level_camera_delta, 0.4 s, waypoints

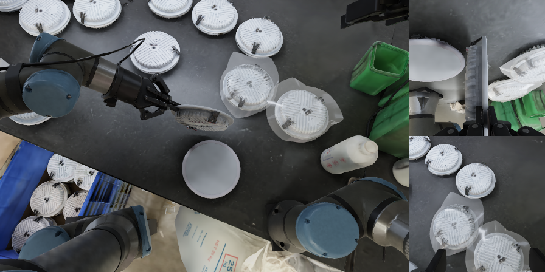R 316 320 344, -7 87 49, 99 2 12, 87. L -60 567 280, 79 60 -8, 20 -13 97, 7. Camera 757, 4 95 32, 100 -4 0

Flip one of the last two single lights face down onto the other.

R500500500500500500501 L537501437411459519493
